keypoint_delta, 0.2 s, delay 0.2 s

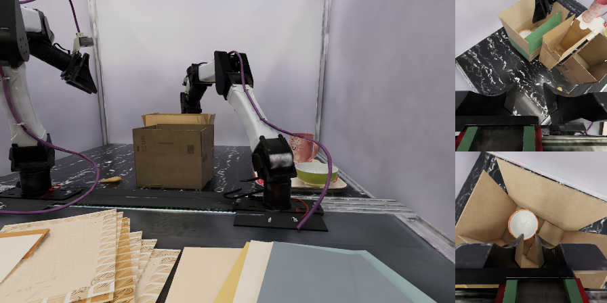R -183 90 1112, -43 60 68, 89 16 42, 27. L -464 -35 884, 64 48 60, 68 -1 -73, 60. Camera 250, 0 20 98, 100 0 0

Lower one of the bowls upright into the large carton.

R490496463505519487514517491 L500500500503500497497500503
